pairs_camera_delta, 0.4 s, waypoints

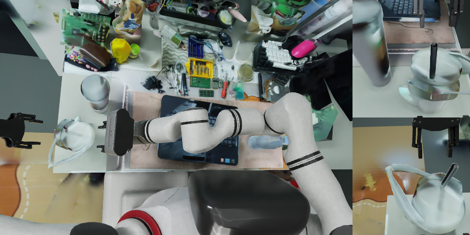R -215 57 651, -78 12 62, 0 -98 19, 50. L -396 41 624, 34 17 93, -1 98 -17, 54. Camera 855, 27 -18 -95

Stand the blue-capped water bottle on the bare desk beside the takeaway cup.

R: position x=+110 y=-21 z=-15 rotation rx=+0.6 ry=+0.7 rz=+1.0 grip=-1 | L: position x=-19 y=-6 z=-52 rotation rx=-0.9 ry=-0.1 rz=-0.2 grip=+9
